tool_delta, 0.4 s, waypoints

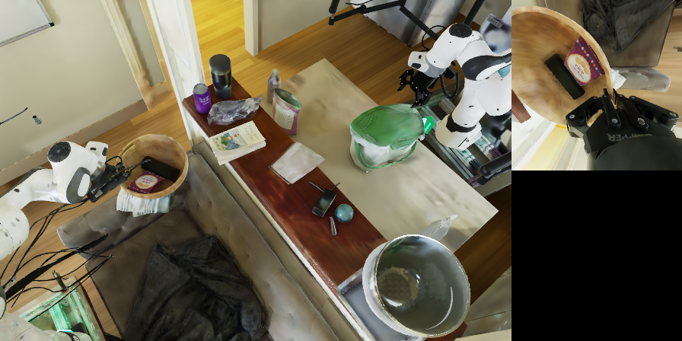R -519 1165 636, 13 96 25, -81 25 -53, 14. Camera 1498, 0 86 50, 100 0 0

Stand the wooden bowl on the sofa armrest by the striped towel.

R409586615496497487486
